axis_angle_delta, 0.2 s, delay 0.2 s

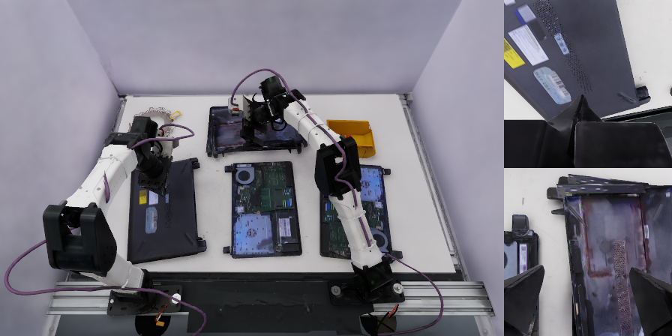R 507 12 104, 13 76 -64, 99 -2 17, 94. L 281 258 128, 18 -12 -98, -25 -97 7, 0. Camera -165 -11 950, 53 0 -85, -4 -100 -3

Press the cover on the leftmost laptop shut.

right position: -1.2 0.1 -2.8; rotation: 0.02 0.10 1.00 5.9; gripper: 9.5
left position: 0.5 0.1 -1.8; rotation: 0.60 0.08 0.80 7.3
